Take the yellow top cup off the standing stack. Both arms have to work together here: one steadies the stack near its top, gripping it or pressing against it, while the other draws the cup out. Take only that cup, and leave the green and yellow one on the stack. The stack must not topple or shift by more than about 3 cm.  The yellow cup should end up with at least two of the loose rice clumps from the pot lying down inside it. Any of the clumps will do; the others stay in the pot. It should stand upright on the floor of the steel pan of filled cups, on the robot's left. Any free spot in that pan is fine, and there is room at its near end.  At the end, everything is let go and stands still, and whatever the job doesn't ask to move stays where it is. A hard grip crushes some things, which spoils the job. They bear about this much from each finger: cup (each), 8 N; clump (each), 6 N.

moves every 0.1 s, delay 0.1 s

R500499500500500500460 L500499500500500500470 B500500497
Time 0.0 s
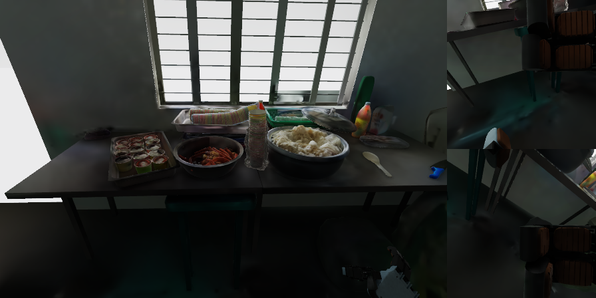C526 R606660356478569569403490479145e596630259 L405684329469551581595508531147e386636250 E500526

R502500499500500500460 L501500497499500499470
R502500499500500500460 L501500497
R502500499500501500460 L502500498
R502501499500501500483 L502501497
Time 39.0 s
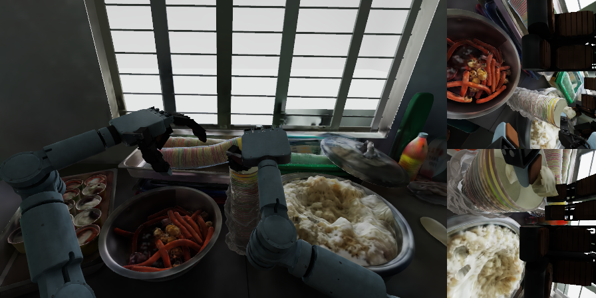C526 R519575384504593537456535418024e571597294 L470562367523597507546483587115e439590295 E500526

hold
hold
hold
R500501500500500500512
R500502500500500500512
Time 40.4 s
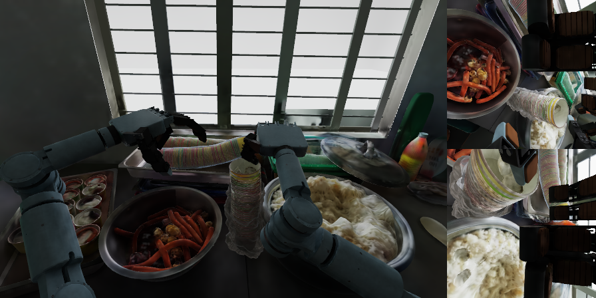C526 R527568386476594525457513410034e578596297 L470562367523597507546483587115e439590295 E500526

R524458495498490521500e522496509
R516471495500494513500e514497505
R507489498500498505500e505499502
R501498500
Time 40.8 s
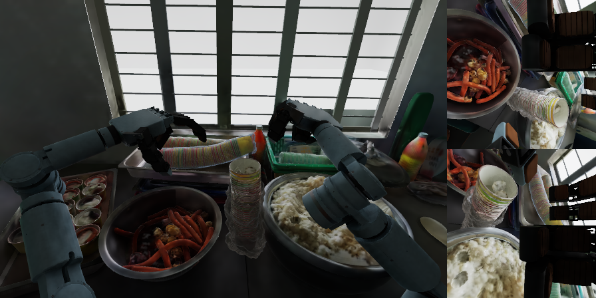C526 R533555385454587520465503406034e585595300 L470562367523597507546483587115e439590295 E500526

hold
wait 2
R499506500500499502500e502506497
R497521501498495509500e506519490
R497538499495491516500e511533480
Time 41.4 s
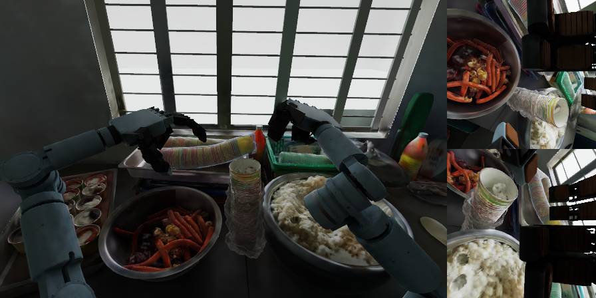C526 R533557385450585518467501405035e586598298 L470562367523597507546483587115e439590295 E500526

R499551495493490520500e514542471
R502555489492490523500e516544463
R506554483492490523500e517542458
R509548479492492521500e516535458
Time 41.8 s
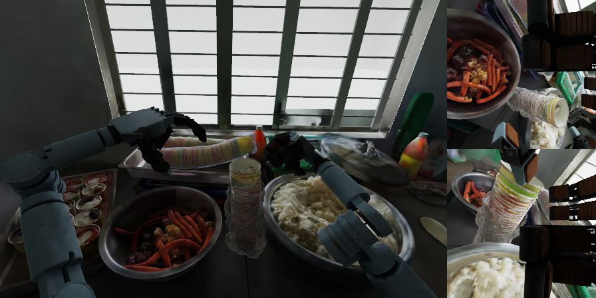C526 R532577381423564500486484402035e591614286 L470562367523597507546483587115e439590295 E500526

R509538480493494517500e512525464
R507523487496497509500e507515477
R503510495499499503500e503505491
R500502499
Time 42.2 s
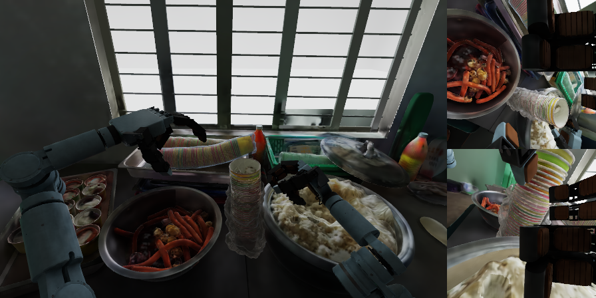C526 R535590374412546489498474403035e596624273 L470562367523597507546483587115e439590295 E500526

hold
hold
hold
R500501500499501500540
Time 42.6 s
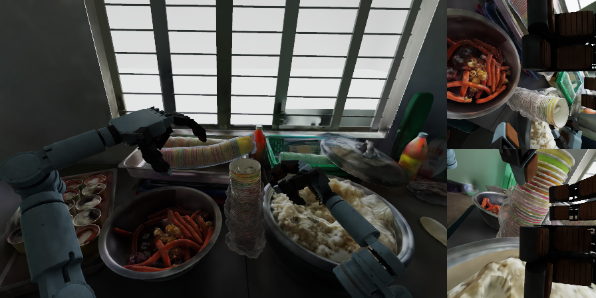C526 R535590374412545489499475403035e596624273 L470562367523597507546483587115e439590295 E500526

R500502500499500500540
R500501500500500500540
R500501501500501499540
R499501500500500500538
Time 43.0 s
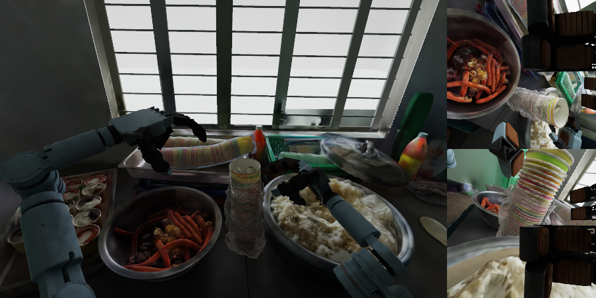C526 R535590375412546490498474403096e596624273 L470562367523597507546483587115e439590295 E500526

R500501500500500500521
R501501500500500500507
R500500500
hold
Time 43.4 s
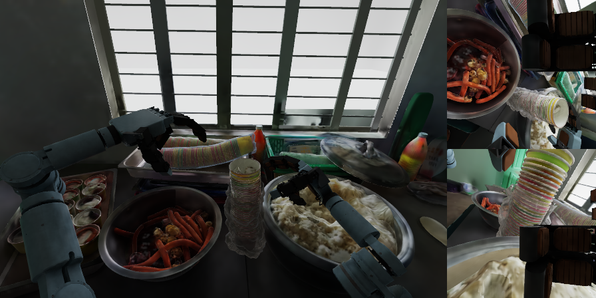C526 R535590375412546490498474403125e594624273 L470562367523597507546483587115e439590295 E500526

hold
R492501505e489500501
R472504512501501500500e462498501
R450508512e444494499
R452508504499499501500e454493498
R477503499e480496499
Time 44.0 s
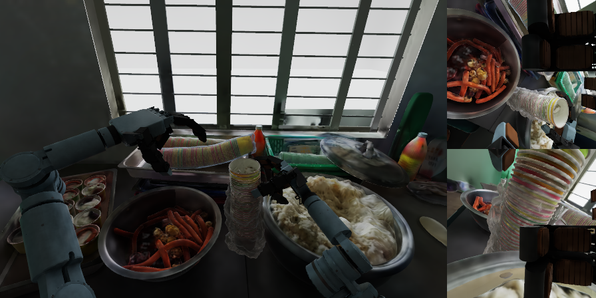C526 R521593379412546491497475403125e582622273 L470562367523597507546483587115e439590295 E500526

R495500499
hold
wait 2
L503499502e500500500
L513497506499501500500e500497501
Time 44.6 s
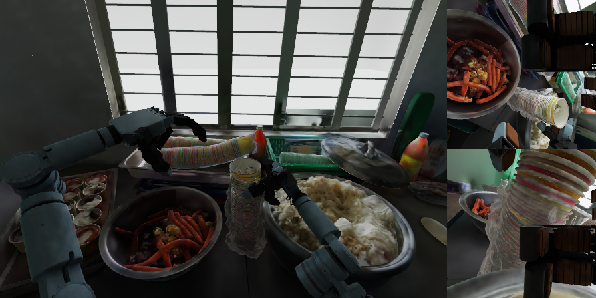C526 R518593378412546490498474403125e577622272 L470562367523597507546483587115e439590295 E500526

L525495509498502500500e501493503
L535494512497502501500e501490504
L542496513496502503500e501486505
L546500512496502505500e500485505
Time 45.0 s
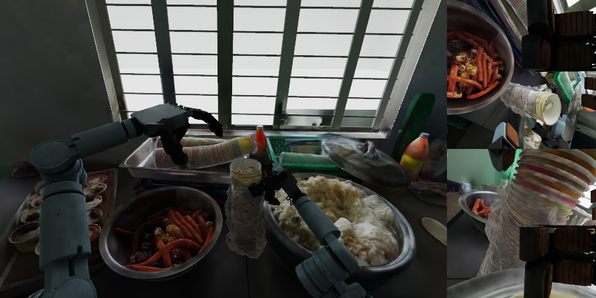C526 R518593378412546490498474403125e577622272 L482560372522598503548487587115e440586296 E500526

L546505511497501507500e500485505
L542511511498500509500e500485504
L536514509499498510500e500486504
L528515507500498509500e500489503
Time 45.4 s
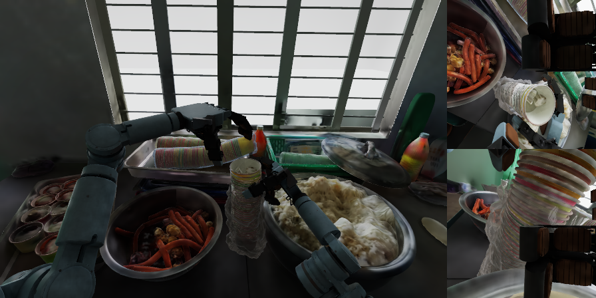C526 R518593378412546490498474403125e577622272 L502563377511599498549496587115e440580298 E500526

L519513506501499507500e500492502
L510508504500499504500e499495501
L504503501e499499501
hold
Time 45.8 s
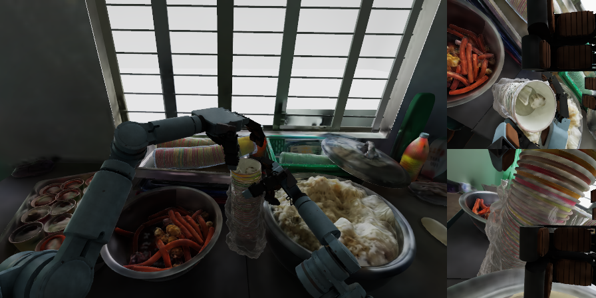C526 R518593378412546490498474403125e577622272 L509567379503600498547500588116e440577298 E500526

hold
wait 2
L501510502e498507499
L502527503e496516498
L502530502e495518497
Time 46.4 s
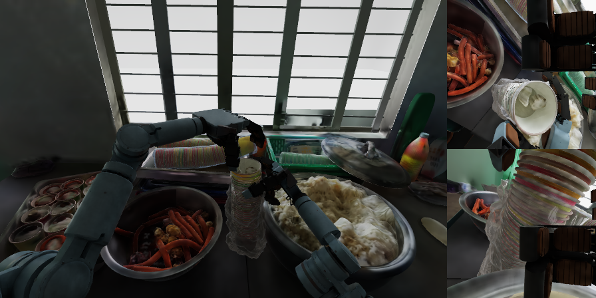C526 R518593378412546490498474403125e577622272 L509570380503600499547500588116e439578298 E500526

L501516501e497509498
L500504500
hold
hold
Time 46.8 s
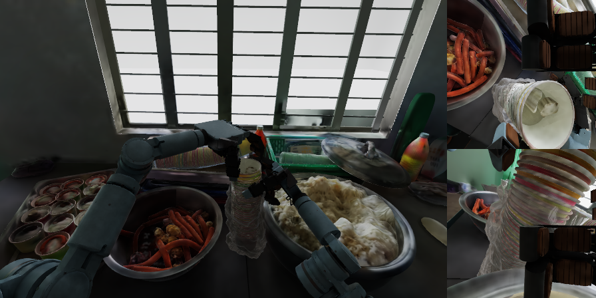C526 R518593378412546490498474403125e577622272 L510577380502600498547501588116e438582298 E500526

hold
R500501501500500499460 L500501500500500500469
R500501501500500500460 L500501500500500500469
R501501500500500500483
R501501500500500499488e506501502
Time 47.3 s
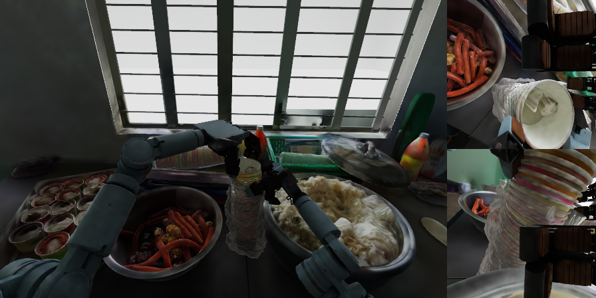C526 R518593379412546490498474403079e577621272 L510577380502600498547501588085e438582298 E500526

hold
hold
hold
hold
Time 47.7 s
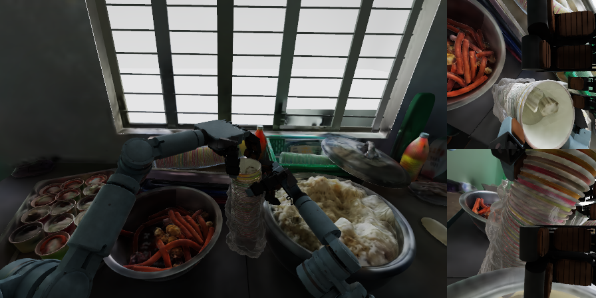C526 R518593378412546490498474403072e578622273 L510577380502600498547501588086e438581298 E500526

hold
L499489502e502492502
L496463503e506472505
L496444500e508458506
